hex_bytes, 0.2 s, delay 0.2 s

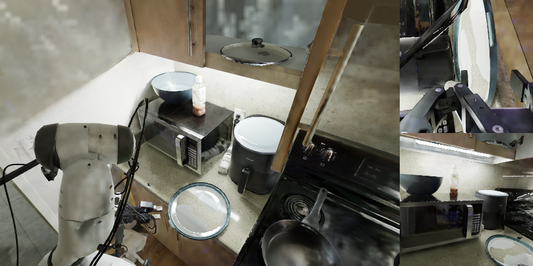R -185 842 505, 95 26 19, -26 96 -7, 55. Camera 883, 0 61 80, 100 0 0

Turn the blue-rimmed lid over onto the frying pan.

803800842800800800606
